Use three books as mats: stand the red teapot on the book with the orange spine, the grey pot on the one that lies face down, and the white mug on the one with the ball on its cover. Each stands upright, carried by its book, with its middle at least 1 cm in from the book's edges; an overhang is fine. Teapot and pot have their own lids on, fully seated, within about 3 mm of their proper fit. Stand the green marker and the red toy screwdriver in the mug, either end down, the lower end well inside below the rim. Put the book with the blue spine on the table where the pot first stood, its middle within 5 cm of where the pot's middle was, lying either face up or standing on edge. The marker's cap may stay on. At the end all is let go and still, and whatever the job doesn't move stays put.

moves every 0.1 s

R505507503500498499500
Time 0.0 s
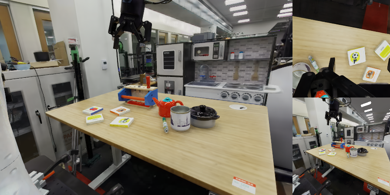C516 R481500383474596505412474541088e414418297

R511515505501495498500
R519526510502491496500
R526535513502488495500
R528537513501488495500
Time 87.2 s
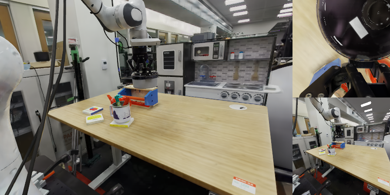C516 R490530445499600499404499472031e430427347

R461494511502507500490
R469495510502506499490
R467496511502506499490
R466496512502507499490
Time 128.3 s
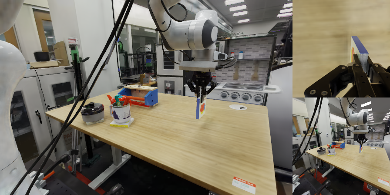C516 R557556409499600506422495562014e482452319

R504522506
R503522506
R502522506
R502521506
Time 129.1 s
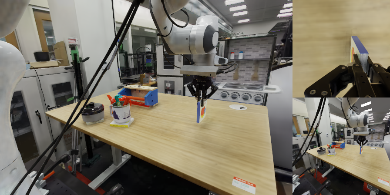C516 R557560408498600505421496561014e484454319

R502512508
R501509506
R501505504
hold
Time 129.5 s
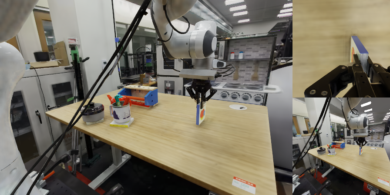C516 R557564411499600505421496562014e486457320

R501497499
R500496498
R499497498
R498497498
R498498498
R498498498
R498498498
R498498498
R498498497
R498498497
R498499497
R498499497
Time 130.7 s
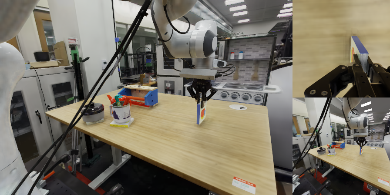C516 R558563411499600505422496562014e486457320

R498499497
R498499497
R499499498
hold
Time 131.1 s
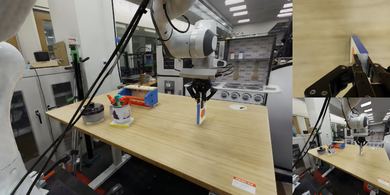C516 R558563410499600504421497562014e485457320

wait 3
R500503501501500500490
R500506501502500499490
R500508501
R500509501
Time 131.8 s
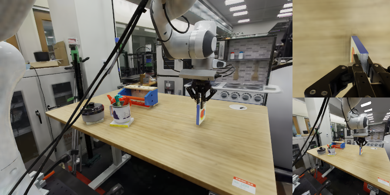C516 R557564410500600505421496562014e485456320

R501509500
R502509501
R503509501
R504510502
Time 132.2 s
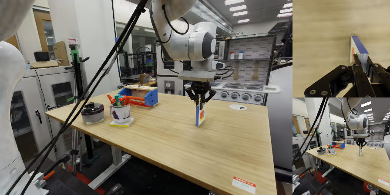C516 R556565410500600506421497562014e485456319

R504511502
R504512502
R504511503
R504510504
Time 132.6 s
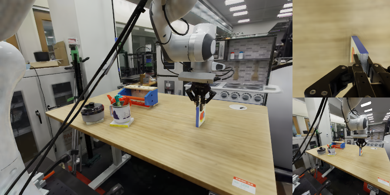C516 R556566409500600505421497562014e485457319

R505509504
R505508504
R505508504
R504508505
R504508505
R504508505
R500500500
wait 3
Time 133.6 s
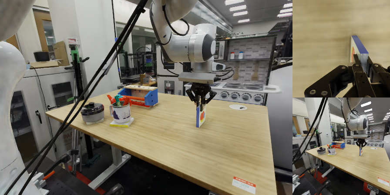C516 R557566409501600505421497562014e486457319

R500500500500500500536
R500500500500500500536
R500500500500500500536
R499500499500500500525
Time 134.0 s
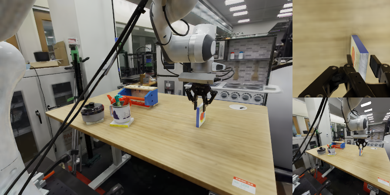C516 R557566409501600506421497562043e486457319

R499499499499500500513
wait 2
R498499499
R498499499
R498499499
R498499499
R499499499
hold
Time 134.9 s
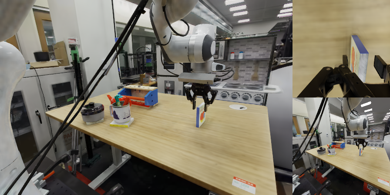C516 R557566409501600506421497562050e486457319

R499490499
R500480499
R501464499500500500538
R502450497500500500538
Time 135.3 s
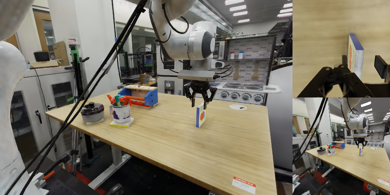C516 R556562410501600506421497561058e485456318

R502443495500501500537
R500442495500500501524
R497458496500500501512
R496475498
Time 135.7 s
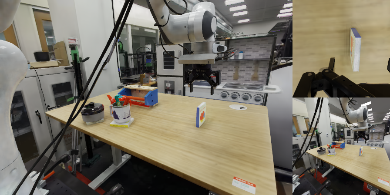C516 R558548409503600505422500563088e482451317

R495489499
R495497500501499503500
R494498500501499504500
R495498500501499504500
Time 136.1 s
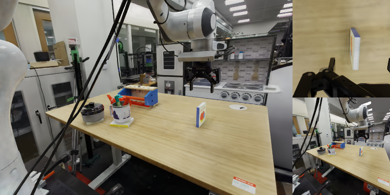C516 R557547409502600504422499563088e481450317

R496498500501498503500
R499497500
R501496500
R502496500
